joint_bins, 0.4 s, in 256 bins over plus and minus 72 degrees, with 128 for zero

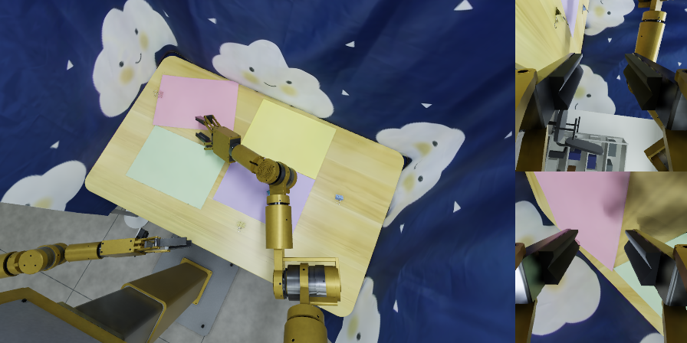R joints -46 87 72 -44 63 53 61, 584 100 49, 25 79 -56, -70 -24 -67, 47. L joints -47 -97 140 -117 -45 6 -17, 227 -58 97, 51 -86 1, 13 8 99, 42. Camera 333 -240 893, 22 10 -97, 43 -90 1

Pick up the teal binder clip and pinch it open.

139 121 125 127 130 150 118 137 128 128 128 128 128 128 128 121
